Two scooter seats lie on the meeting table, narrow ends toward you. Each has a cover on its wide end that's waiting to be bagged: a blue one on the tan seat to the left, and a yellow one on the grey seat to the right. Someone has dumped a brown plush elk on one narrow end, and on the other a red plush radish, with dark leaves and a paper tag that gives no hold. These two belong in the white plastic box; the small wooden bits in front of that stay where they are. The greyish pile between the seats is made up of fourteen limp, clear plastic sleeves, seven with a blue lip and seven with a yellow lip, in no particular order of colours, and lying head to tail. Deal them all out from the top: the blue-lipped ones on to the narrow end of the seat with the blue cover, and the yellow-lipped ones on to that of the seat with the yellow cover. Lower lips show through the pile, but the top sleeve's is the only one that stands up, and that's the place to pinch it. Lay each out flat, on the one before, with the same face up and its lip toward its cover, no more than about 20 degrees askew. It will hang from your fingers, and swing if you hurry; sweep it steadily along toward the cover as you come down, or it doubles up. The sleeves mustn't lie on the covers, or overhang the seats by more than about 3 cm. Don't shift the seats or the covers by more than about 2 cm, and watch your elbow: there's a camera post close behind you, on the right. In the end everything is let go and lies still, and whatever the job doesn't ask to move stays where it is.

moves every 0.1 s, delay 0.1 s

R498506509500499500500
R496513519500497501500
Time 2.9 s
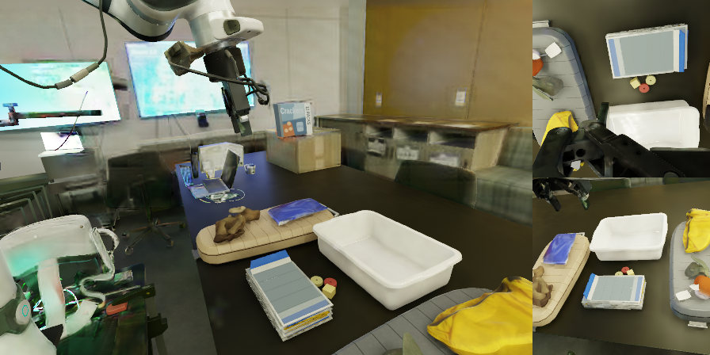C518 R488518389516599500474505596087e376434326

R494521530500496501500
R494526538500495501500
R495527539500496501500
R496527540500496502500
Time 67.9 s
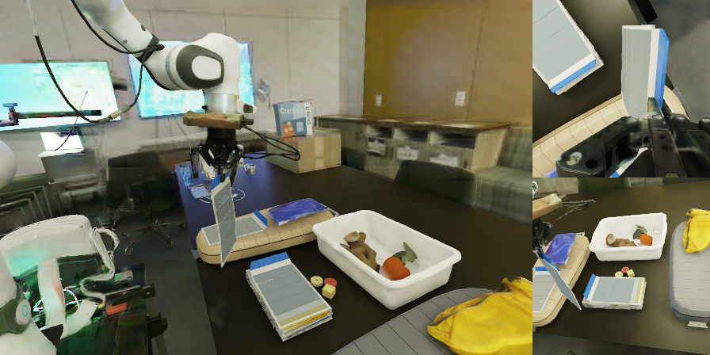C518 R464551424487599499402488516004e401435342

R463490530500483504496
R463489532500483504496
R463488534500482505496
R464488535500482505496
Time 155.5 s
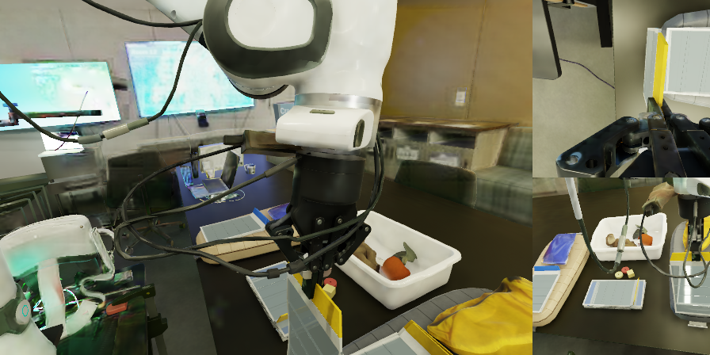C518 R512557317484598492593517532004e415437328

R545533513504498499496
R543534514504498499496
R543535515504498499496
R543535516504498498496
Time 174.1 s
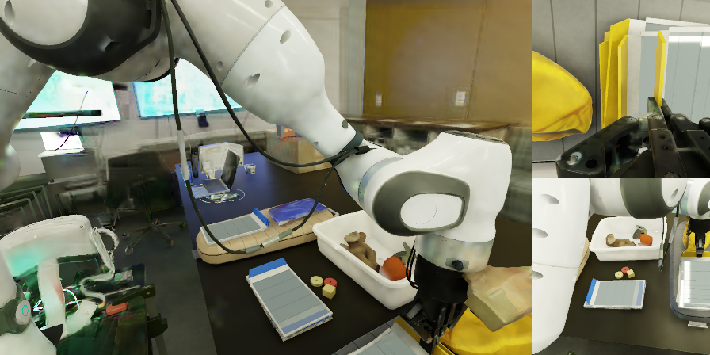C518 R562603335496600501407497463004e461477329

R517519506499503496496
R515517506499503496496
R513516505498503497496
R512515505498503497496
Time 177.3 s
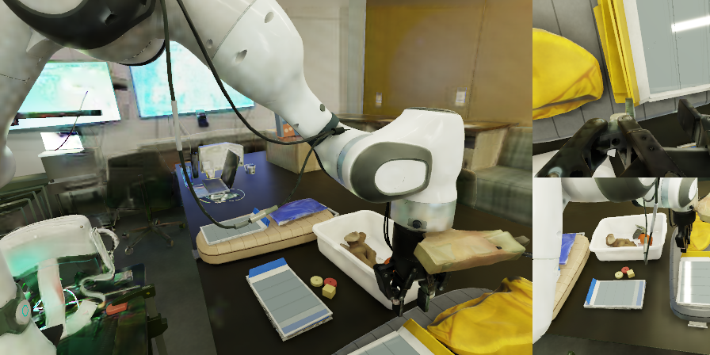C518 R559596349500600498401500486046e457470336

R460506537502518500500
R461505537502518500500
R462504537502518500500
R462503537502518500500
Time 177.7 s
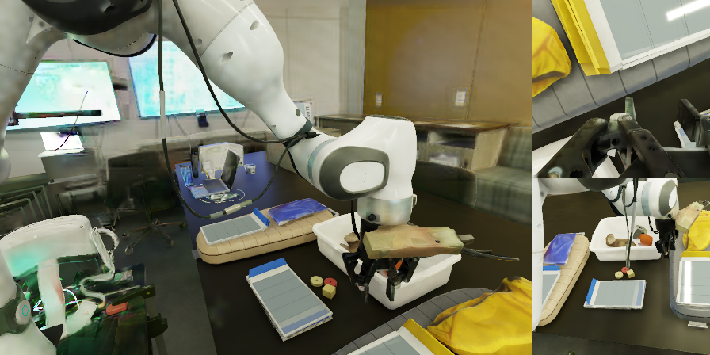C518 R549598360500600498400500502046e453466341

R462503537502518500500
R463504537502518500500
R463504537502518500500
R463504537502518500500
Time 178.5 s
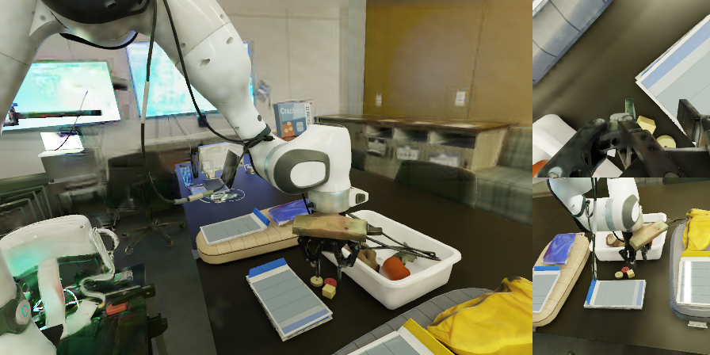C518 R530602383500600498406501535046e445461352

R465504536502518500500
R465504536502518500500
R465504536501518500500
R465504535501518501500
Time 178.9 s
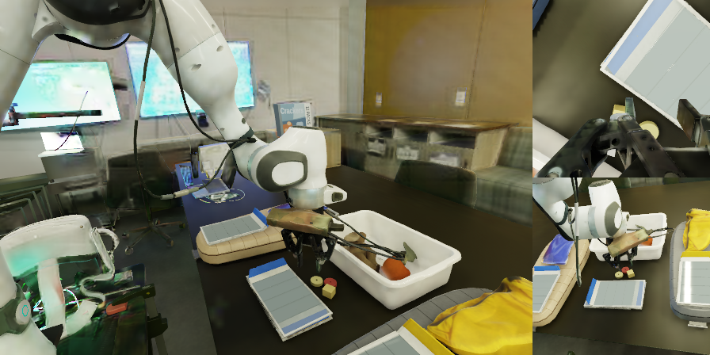C518 R520604394500600498413501550046e441460357

R466504536501518501500
R467504536502518500500
R467505535502518500500
R466505535501518500500
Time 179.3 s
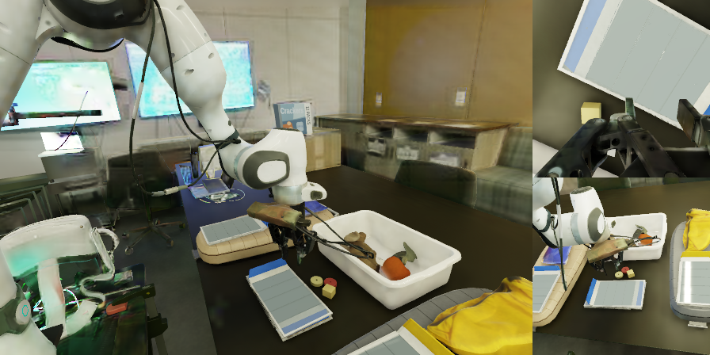C518 R510605406500600498423501564046e437460363

R467507534501518500500
R467509535501518500500
R469516533501518501500
R472523532501518501500
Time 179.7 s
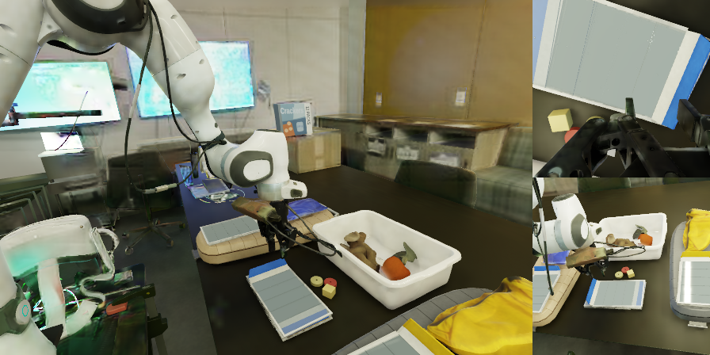C518 R500607416500600499435501576046e433460369

R479532525501517500500
R487536518501515500500
R493536513501513500500
R499528509500509500500
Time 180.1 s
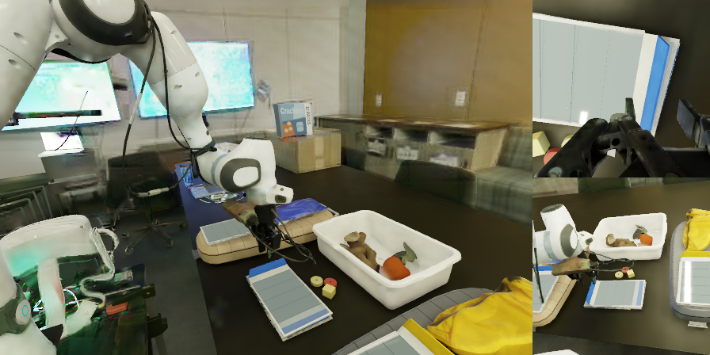C518 R493613423500600499447501584046e431463374

R503524508500507501500
R504521508501505501500
R505520508501504500500
R504520507501503500500
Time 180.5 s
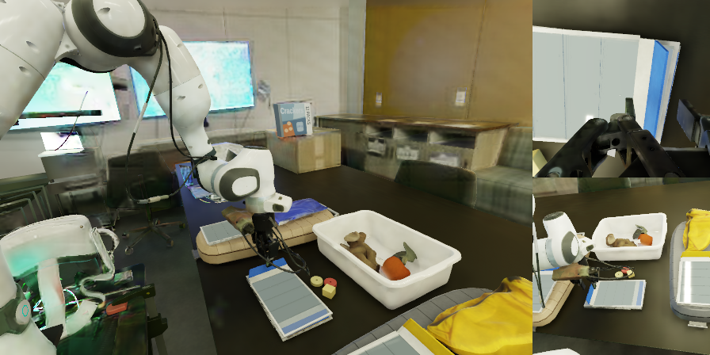C518 R492619423500600499451501587046e432467377

R503519507501503501500
R502519508501503501500
R502518508501503501500
R502518509501503501500
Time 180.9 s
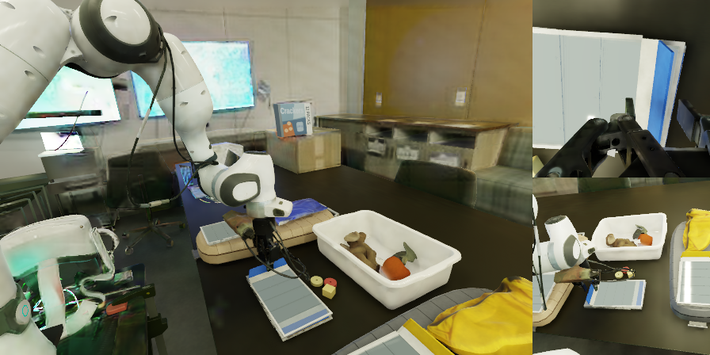C518 R492622423500600498452502588046e433469378

R502515509502503501500
R502513509502503501500
R501510509502503501500
R501509509
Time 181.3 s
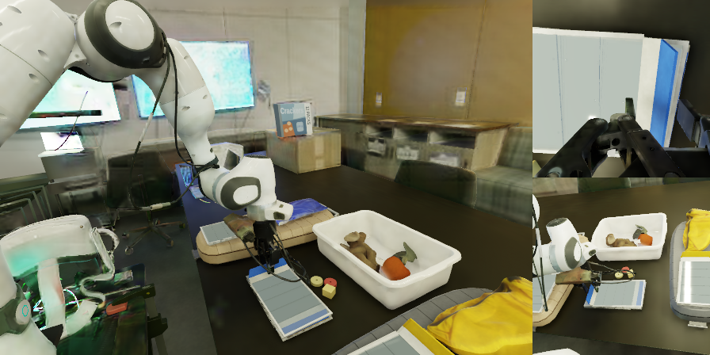C518 R493624423500600498453502588046e433471379

R500508508
R500508508
R500507507
R500506505
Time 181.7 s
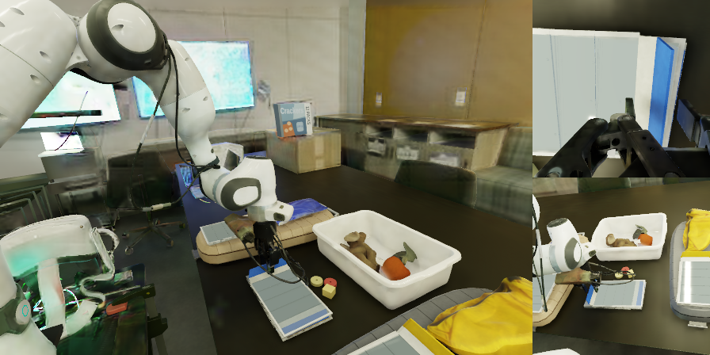C518 R493625424500600499455501589046e434472379

R501503503
hold
hold
R500498499
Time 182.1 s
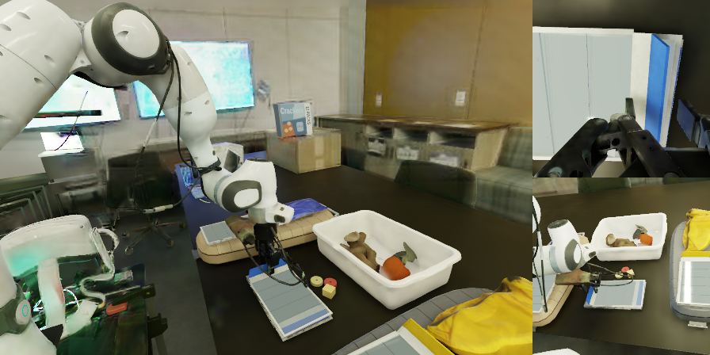C518 R493627426500600500456500590046e434473380

R500498498
R499499498
R499499498
R499499499
R499499499
R498499499
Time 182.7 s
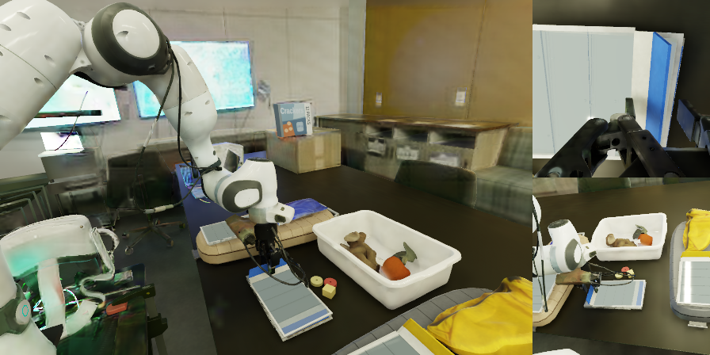C518 R493627425500600500455500589046e434473380

R498499499
R499499499500500500460
R499499499500500500460
R499500499500500500460
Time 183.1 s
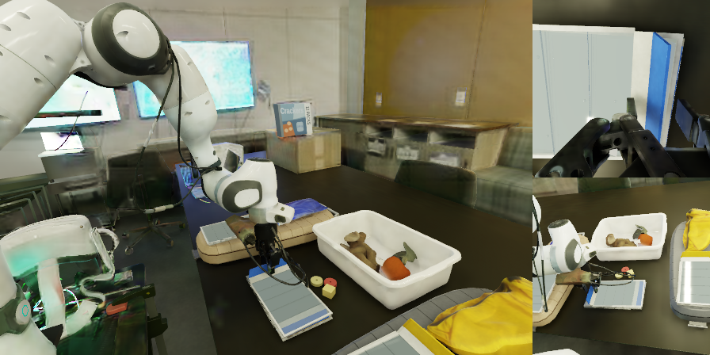C518 R493627426500600500455500589038e434473380

R499500499500500500467
R499500499500500500477
R499499499500500500487
R499493499
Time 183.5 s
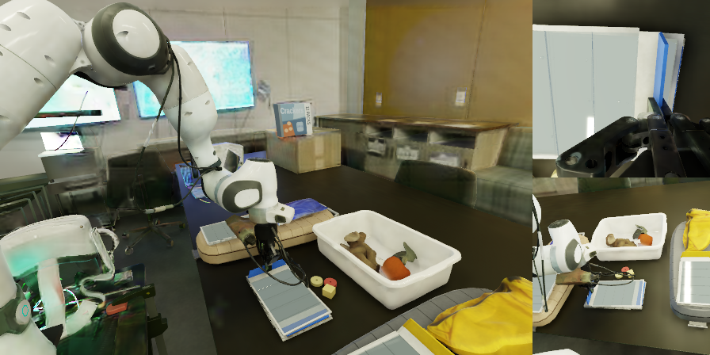C518 R493627425499600500455500589004e434473380

R499486499
R499469499
R498454499
R498437498
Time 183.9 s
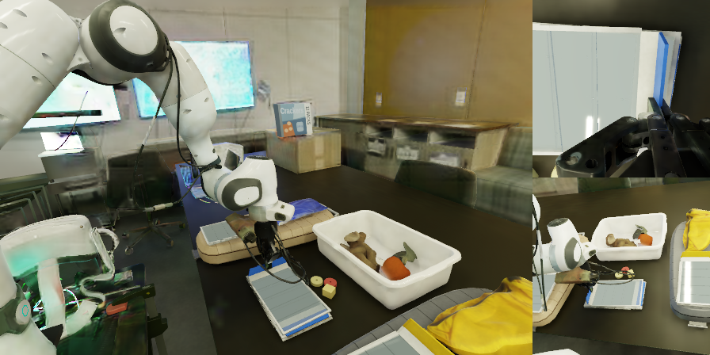C518 R494624426500600501455499589004e433471379

R496426496
R495420494497499501496
R493418492497499500496
R493422491496500500496
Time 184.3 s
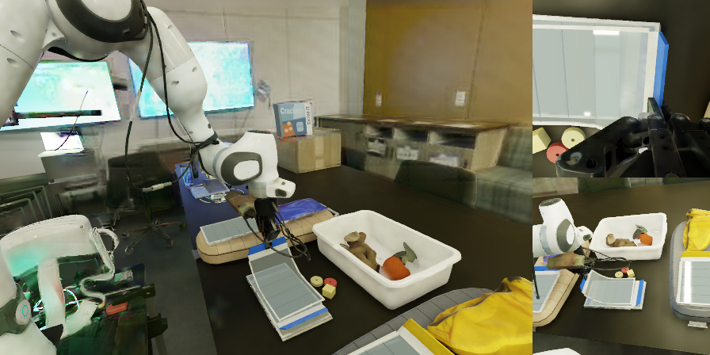C518 R495605428500600503455497589004e428460373

R493427490496501500496
R493450490496501500496
R494471490496502500496
R496488490496502500496
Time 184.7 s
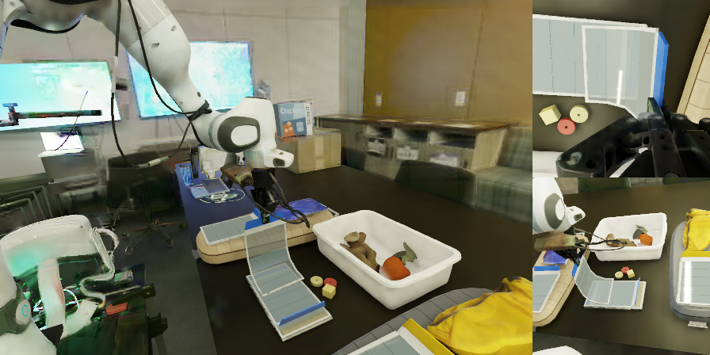C518 R494586428499600504453496588004e421450365

R497497490495502499496
R499498492495502499496
R500497493495502499496
R500496496497502499496
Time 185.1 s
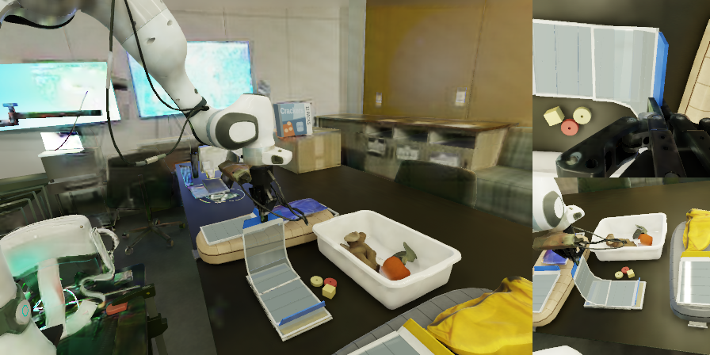C518 R493585426499600502453498588004e420449364

R501496498
R501496499
R501497499
R500498500
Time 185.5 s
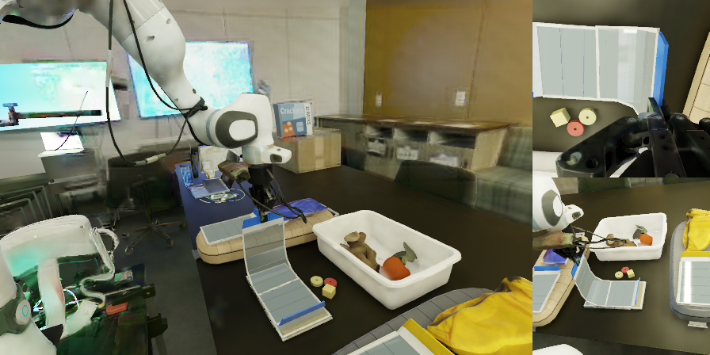C518 R493584425500600500454500589004e420449364

hold
hold
hold
R496492502499505501496
R493483504498510501496
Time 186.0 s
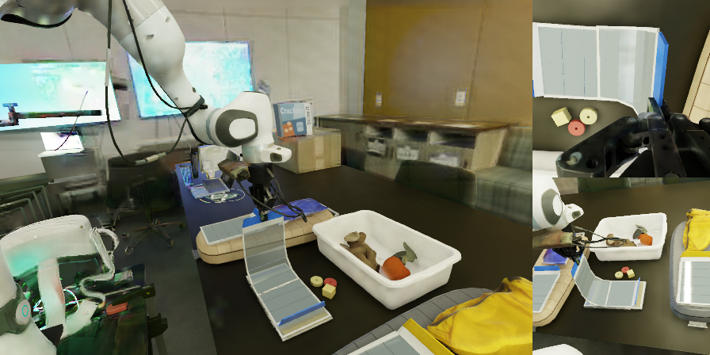C518 R493584425500600500455500589004e419448363

R488470506497517501496
R486459509497522501496
R484453510497524501496
R483450510497526501496
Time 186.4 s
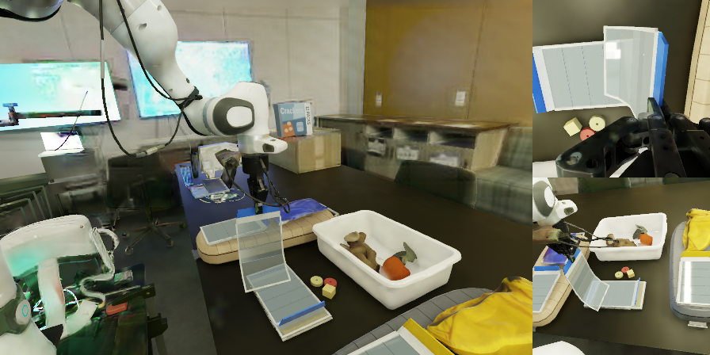C518 R489576426498600497471503596004e416446361

R482452510497526501496
R481453511497527500496
R477458513497527500496
R474461515497527500496
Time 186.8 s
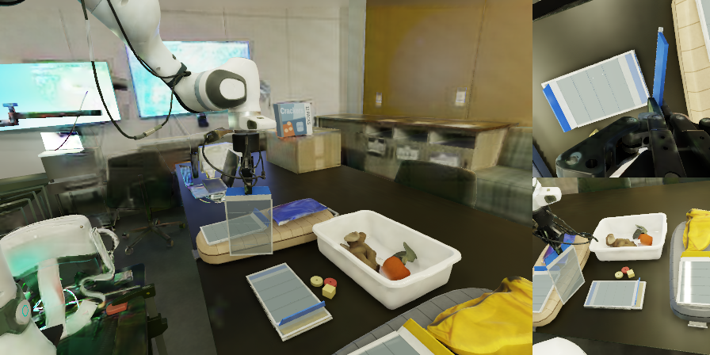C518 R482561429496600494499506600004e410442356

R469468517497526501496
R467473518497525501496
R464479520497525501496
R462484522497525501496
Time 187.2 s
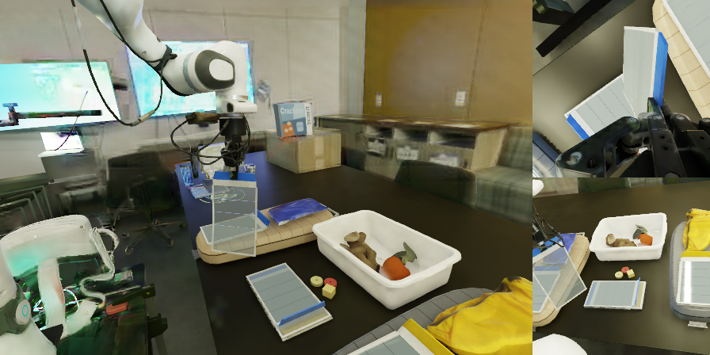C518 R472552433493599492526510596004e406439353

R460489524497525501496
R459492525497525501496
R458494526497525502496
R456495526498525502496
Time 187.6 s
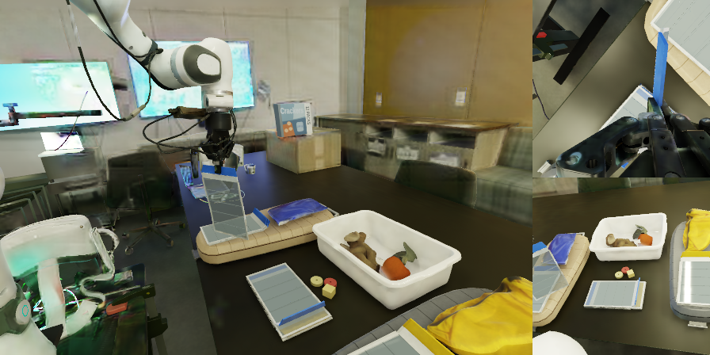C518 R460548438491599489550514585004e403438352

R455495527499526503496
R454494527499526504496
R453495528499526504496
R454496530499526504496
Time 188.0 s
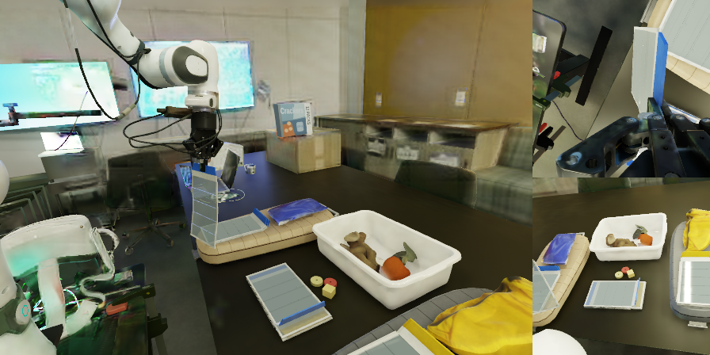C518 R448548443488599488571517569004e401438353

R457501534499526504496
R460506537499526504496
R473517540500520504496
R485527543501513503496
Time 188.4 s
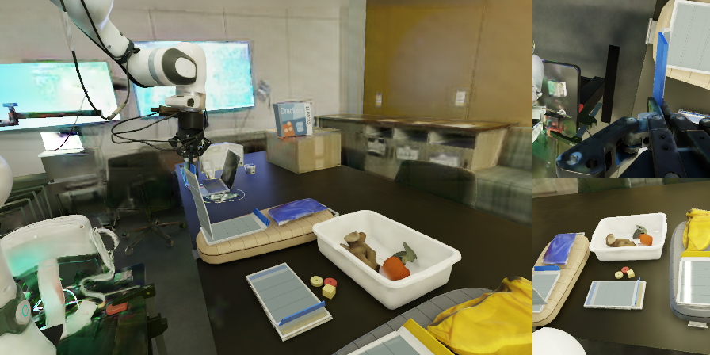C518 R436547449485598489586518548004e399439355

R502536543502508501496
R514541544504505500496
R523542542504503500496
R529541539505502500496
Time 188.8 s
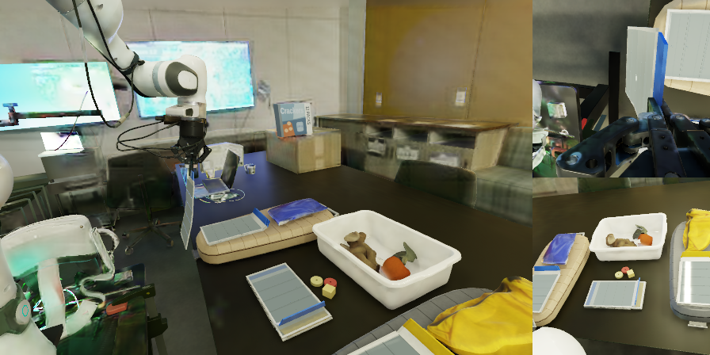C518 R435555456486598489590518541004e400442362

R533539537505501500496
R535539535506500500496
R534539534506499500496
R534540534506499500496
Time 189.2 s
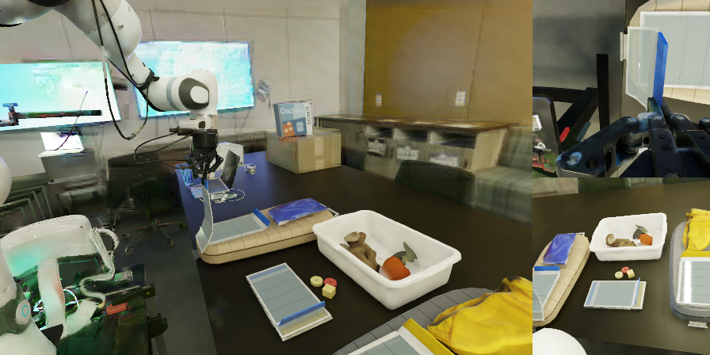C518 R444565461489599490591514539004e404448371

R534540534506498500496
R535540534506498500496
R535541534506498500496
R535542534506498499496
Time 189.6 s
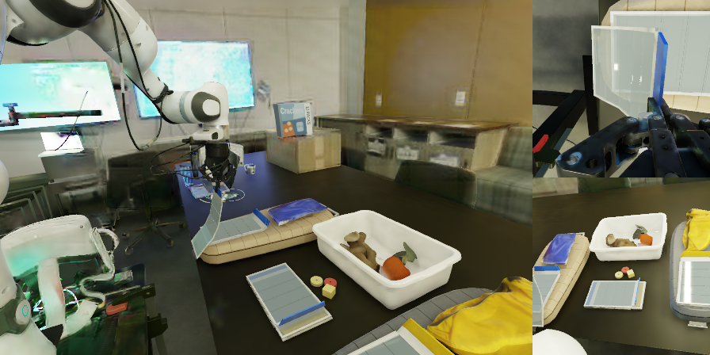C518 R454575466491599492591511539004e408454378

R535543534506498499496
R536543533506498499496
R536544533506498499496
R537544533506499499496
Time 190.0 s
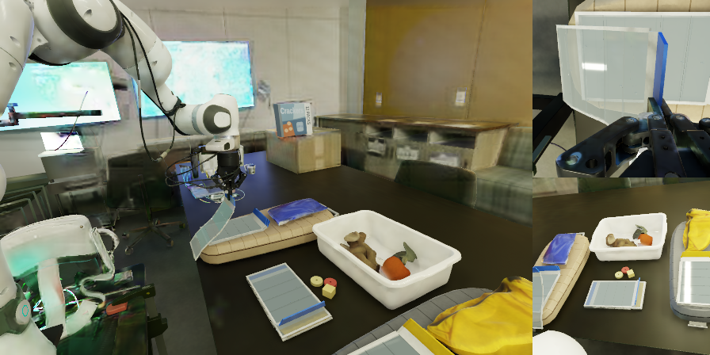C518 R463584470495600493592508539004e412462384

R538544533506499499496
R538544533506498499496
R529535528506498500496
R527534527506498500496
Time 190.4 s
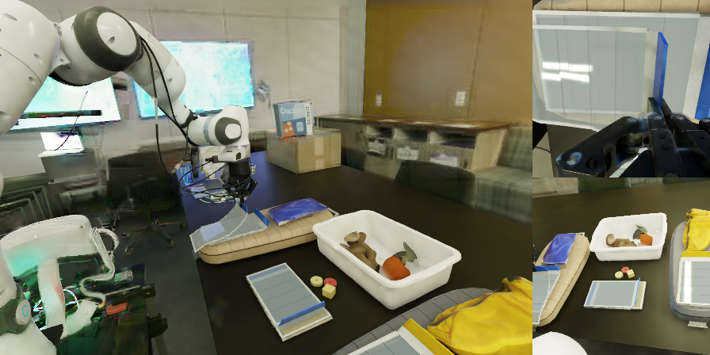C518 R472593475498600494592505539004e416471390

R524532526506498500496
R523531525506498501496
R518527522506498501496
R516526520505498501496
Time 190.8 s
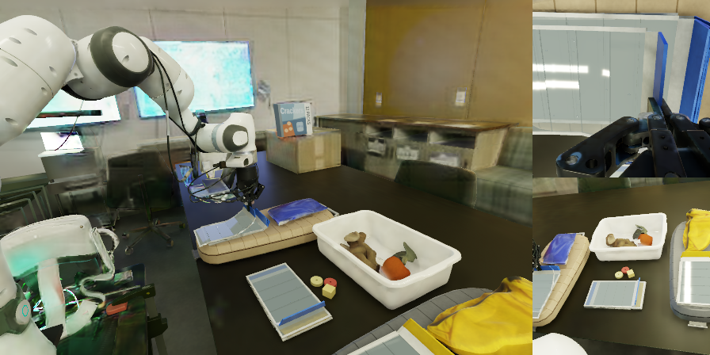C518 R478599478499600495592503539004e419478393

R514524519505498501496
R513523518505498501496
R513522517505498501496
R512522516505498502496
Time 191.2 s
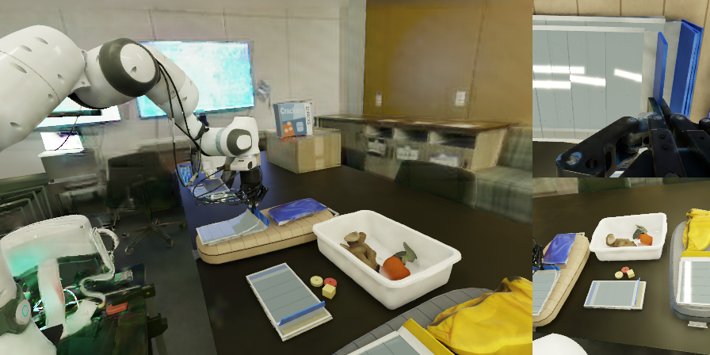C518 R481602480501600496592501540004e421483394

R512522515505498502496
R511522514505498502496
R510522514505498502496
R508519513504498502496
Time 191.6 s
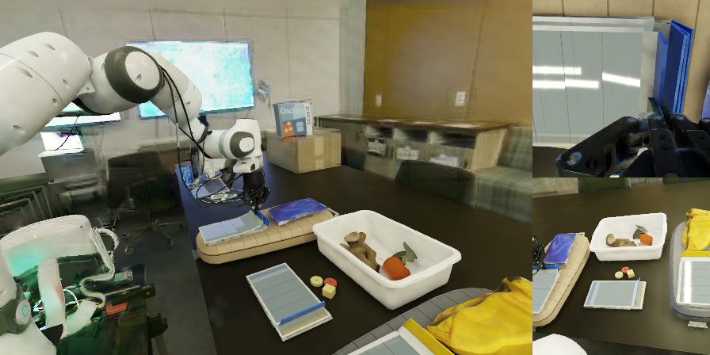C518 R484604481501600496592500540004e422486395

R505517512504498502496
R504515511504498502496
R503514509504498503496
R503514508504498503496
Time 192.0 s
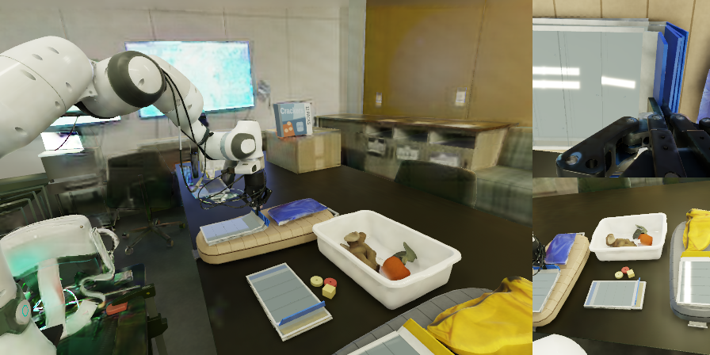C518 R485605482502600497592500540004e423488396

R502514508504498503496
R502513507503499502496
R502510507503499501496
R500506506
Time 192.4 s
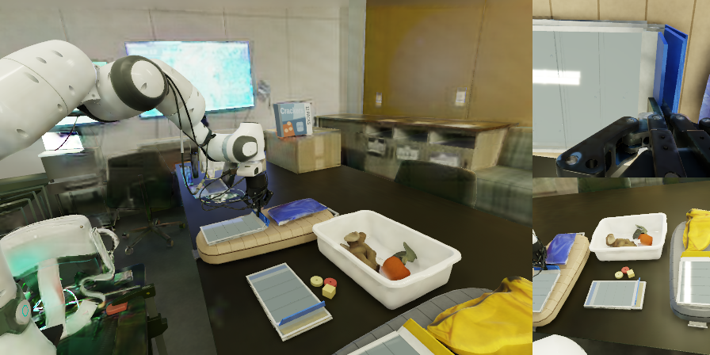C518 R486608483500600498591501541004e424490396

R499502504
R497499502
R497498501
R498498500
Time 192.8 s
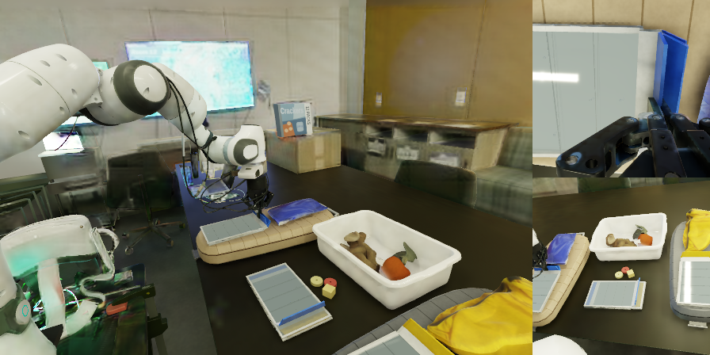C518 R486609485500600500591500542004e424492396

R499498499
R499498498
R499498498
R499498498
R499498498
R499498498
R499498498
R499498498500501500520
R499498498500501500520
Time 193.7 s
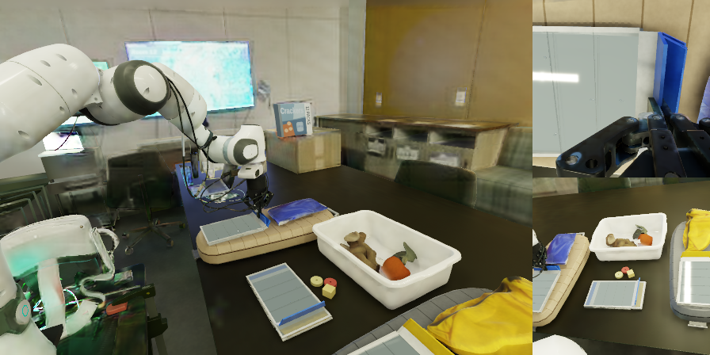C518 R486609485500600500591500541004e424491396

R499487498499501500519
R499477497499500500509
R500466489499495500522
R501459479498489501522
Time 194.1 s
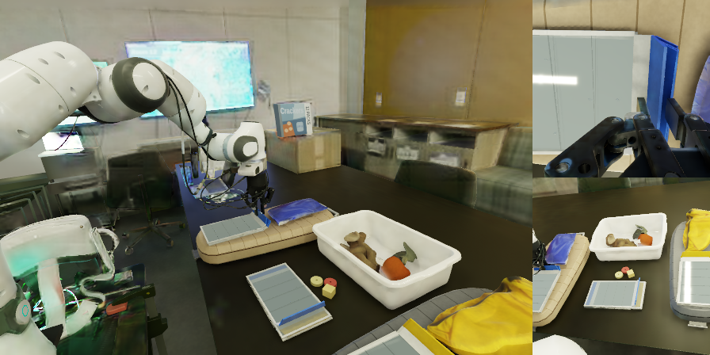C518 R486605486500600502591499542024e424489395

R504468464497484501521
R507479452496482501511
R508493444496482500500
R509502443496481500500
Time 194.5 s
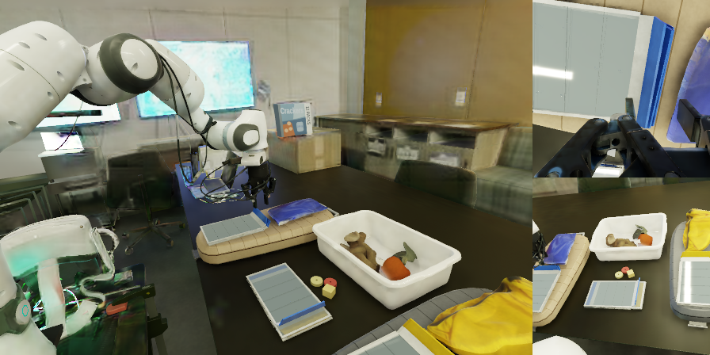C518 R489596480499600503585499553046e424480391

R509506444497480499500
R509507446498480499500
R509505447498480498500
R510504448498480498500
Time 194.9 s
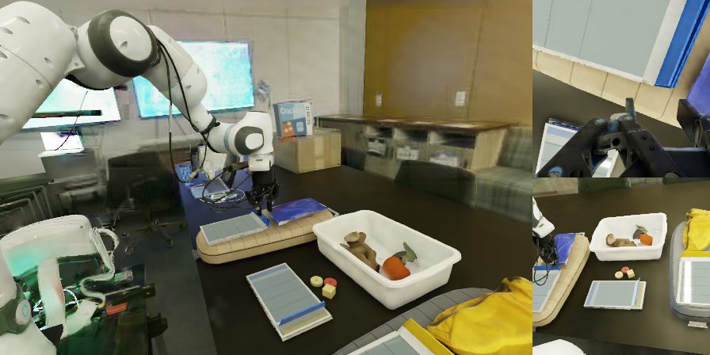C518 R492598465498600502574500567045e426473385

R510503448498480498500
R510503449498480499500
R511503449499480499500
R512503449499480499500
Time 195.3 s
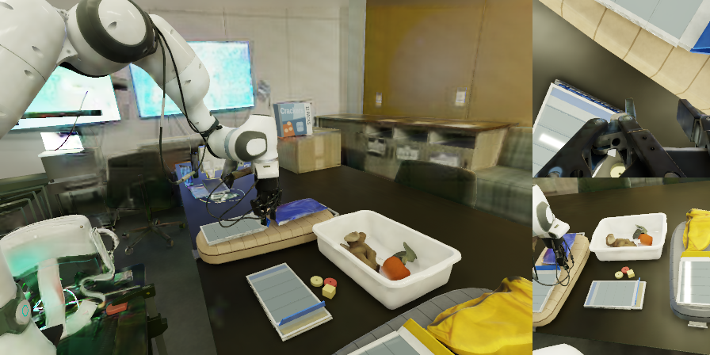C518 R496600451498600501561500579045e428467380

R512504449499480498500
R512504449498480498500
R512504450498480498500
R512504451498480498500
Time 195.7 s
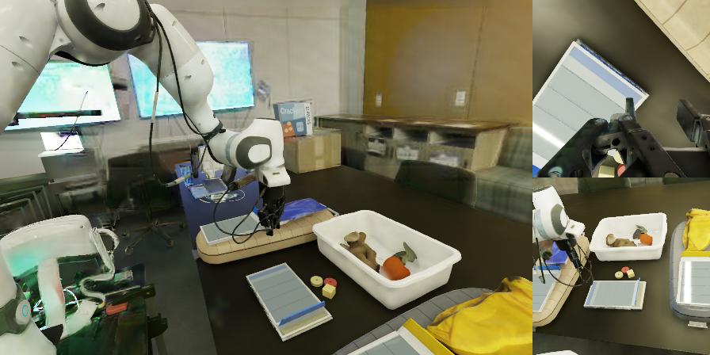C518 R500601437498600501546500589045e431464374

R512503451499480499500
R513504451499481499500
R513504451499481499500
R514504451498480498500
